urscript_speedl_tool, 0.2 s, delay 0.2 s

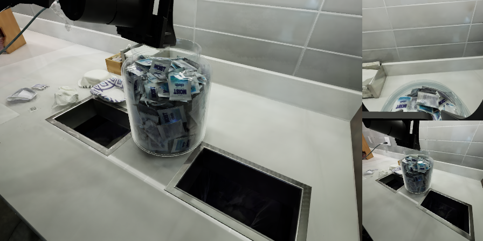R -42 127 438, 53 26 81, 82 7 -56, 60. Camera 406, 1 62 78, 100 -2 0

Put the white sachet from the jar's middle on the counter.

speedl(in_tool([-0.002, -0.005, 0.049, 0.05, 0.02, -0.15]), a=5)
rq_move(42)
